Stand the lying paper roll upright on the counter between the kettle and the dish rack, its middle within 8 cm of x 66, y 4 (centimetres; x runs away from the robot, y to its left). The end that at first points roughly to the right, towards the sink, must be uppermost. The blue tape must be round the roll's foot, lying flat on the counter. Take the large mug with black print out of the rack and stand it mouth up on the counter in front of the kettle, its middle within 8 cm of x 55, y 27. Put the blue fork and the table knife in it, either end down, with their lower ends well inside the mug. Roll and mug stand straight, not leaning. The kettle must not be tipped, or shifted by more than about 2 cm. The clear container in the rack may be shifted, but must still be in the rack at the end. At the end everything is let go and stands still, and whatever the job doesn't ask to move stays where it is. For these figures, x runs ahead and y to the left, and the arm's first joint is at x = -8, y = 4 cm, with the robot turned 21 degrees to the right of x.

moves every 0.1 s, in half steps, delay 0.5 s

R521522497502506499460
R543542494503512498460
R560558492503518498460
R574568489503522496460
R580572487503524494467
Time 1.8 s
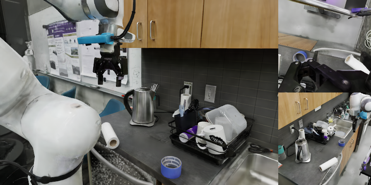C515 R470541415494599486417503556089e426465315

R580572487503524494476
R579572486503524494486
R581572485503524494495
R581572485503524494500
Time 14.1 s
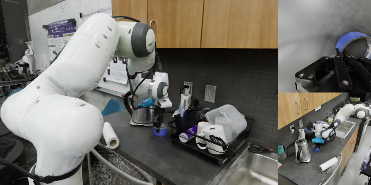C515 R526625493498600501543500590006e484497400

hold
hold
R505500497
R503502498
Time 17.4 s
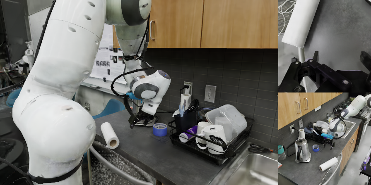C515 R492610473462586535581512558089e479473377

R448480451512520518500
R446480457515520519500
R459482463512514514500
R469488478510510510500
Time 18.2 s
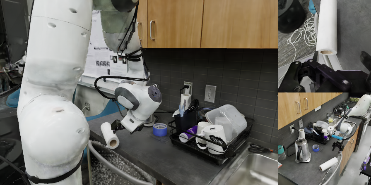C515 R474610458456572554589526537089e473466369

R482508505506502503500
R482512505505502502500
R484512509505502502500
R489508509
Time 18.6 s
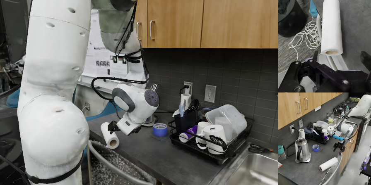C515 R472610458456570556589527536089e473466369

R493504508
R498500508
R499498510
R499498507
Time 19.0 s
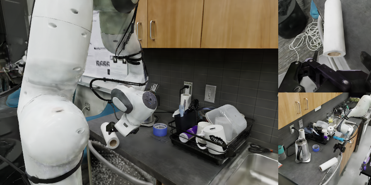C515 R470611458456569557589528536089e473467370

R500500504
hold
hold
hold
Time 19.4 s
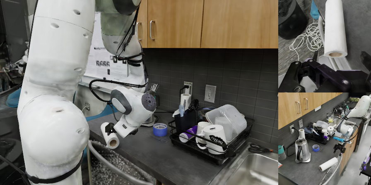C515 R469612459456568558589528536089e474467371

hold
hold
hold
hold
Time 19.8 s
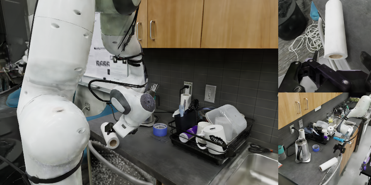C515 R468612459456568559589527535089e474468371

R485520515
R475538530
R479540528
R478548531497502499500
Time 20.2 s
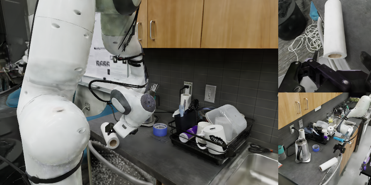C515 R469612459456568559590527535089e475468372

R484548532
R485546531
R490536526
R492532523
R495526519
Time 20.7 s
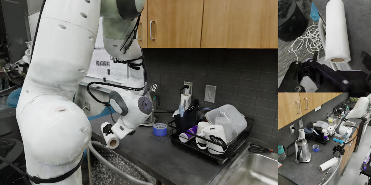C515 R465615462456567559589527536089e477470375

R495522516
R496520514
R496518514
R496518514
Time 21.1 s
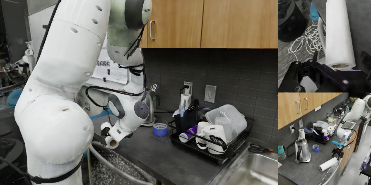C515 R462621467456567559589528535089e480475381

R496516514
R499512510
R501508506
R504506503
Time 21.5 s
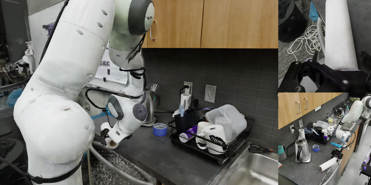C515 R461623469456567559589528535089e482478383

R504504500
hold
hold
hold
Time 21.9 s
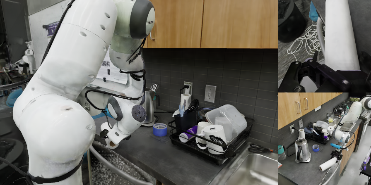C515 R460625470456567559589528535089e483480385

hold
hold
hold
R498498501500500500460
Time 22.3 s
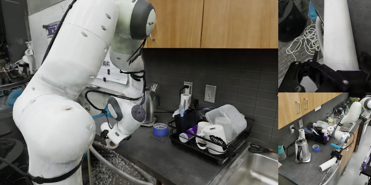C515 R460626470457568559590527534089e483480386

R498498501500500500460
R500498500500500500460
R500498500500500500460
R500498500500500500460
R500498500500500500460
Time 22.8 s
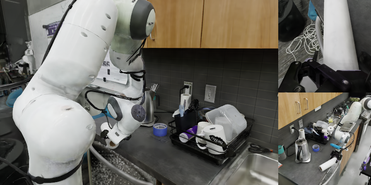C515 R460626470457568559590527534088e483480386

R500498500500500500460
R500498500500500500460
hold
hold
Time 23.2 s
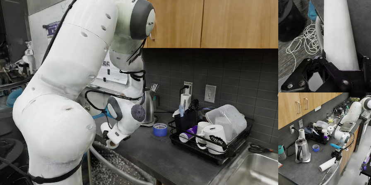C515 R460626471457568559590527534060e483480386

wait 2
R503466501500498500490
R504432503499496498490
R520416512499482489490
R536408514498468480490
R547420515497460474490
R553436516495458471490
R554452518495458471490
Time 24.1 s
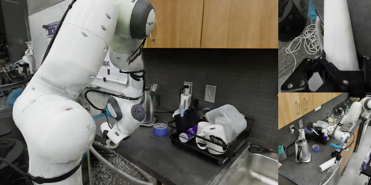C515 R460625471457568559590527535060e482479385

R555462517495458471490
R552468519493458472490
R548468521493456472490
R544466521493454474490
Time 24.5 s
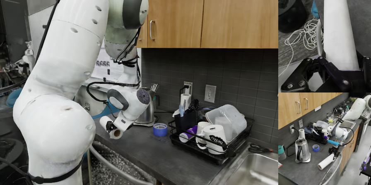C515 R465614475455573552585518549060e477474381

R543464520493454474490
R546464518490454474490
R547466515490454474490
R549466514490454474490
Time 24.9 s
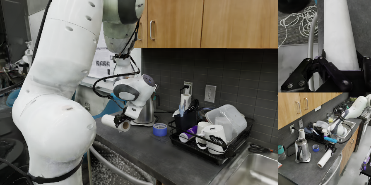C515 R474608480459581542574503567060e475472379

R549468514489454472490
R552472515489456472490
R553474514488456470490
R554478515486456471490
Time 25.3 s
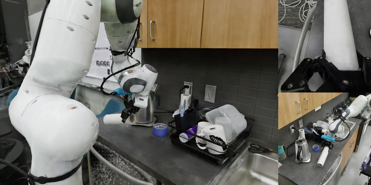C515 R482602486465588532556493582060e474472380

R557482516486454471490
R561484519486452471490
R564486519488452470490
R565486518487452468490
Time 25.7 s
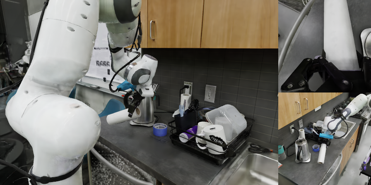C515 R490595491475594524531485594060e473473381

R567486518487452468490
R567486518486452467490
R570484518486452467490
R566486516487454468490
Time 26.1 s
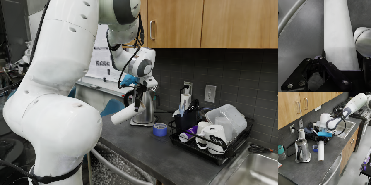C515 R497589496486597518507483598060e473474383

R562490513486460471490
R557494507486466476490
R545502498486478483490
R538504495487482484490
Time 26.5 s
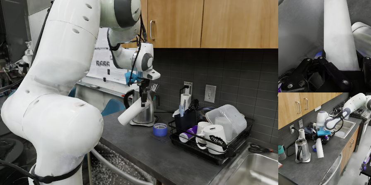C515 R504584502498599515481485597060e473476386

R537504493487482484490
R537504493487484484490
R536504491488484486490
R536504491488486486490
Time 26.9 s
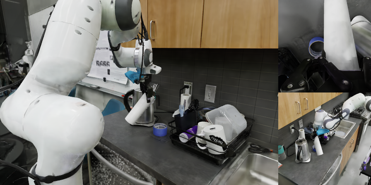C515 R510580506508599515463489592060e473477388

R538504490488486486490
R535506489488488486490
R529510486487490489490
R525512484486494492490
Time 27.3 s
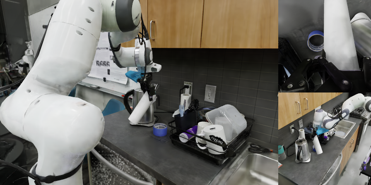C515 R512579507511598515457491590060e473478388

R522514483487496493490
R524512482488498495490
R523512480488498495490
R519510485491498496490
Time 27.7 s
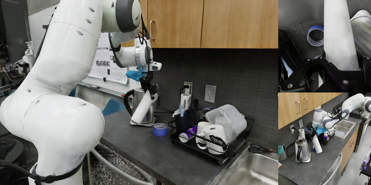C515 R514578509515598516451494587060e473478389

R511508491494498497490
R503504498
hold
hold
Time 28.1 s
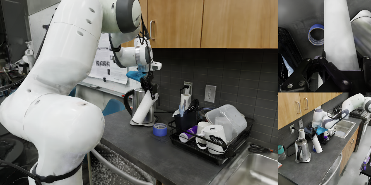C515 R516578508516598513450497586060e473479390

hold
hold
hold
hold
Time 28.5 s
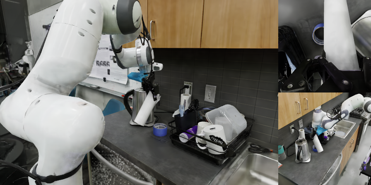C515 R517579507517598510449500586060e473480390

R531494501505502493490
R560488505509502488490
R574486509512502484490
R586486514515502482490
R588486517517500481490
R574492518516500484490
R568502519516500487490
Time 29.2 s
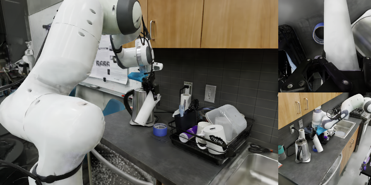C515 R520579507520597510449501586060e474480390

R565510521514502488490
R547522519511502491490
R530532517511502496490
R509532516512502493490
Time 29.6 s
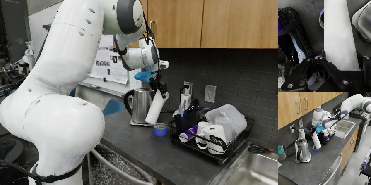C515 R532576507528595515449502586060e475480390

R497526511515502489490
R488518502516502484490
R476516493518502483490
R465514483521502479490
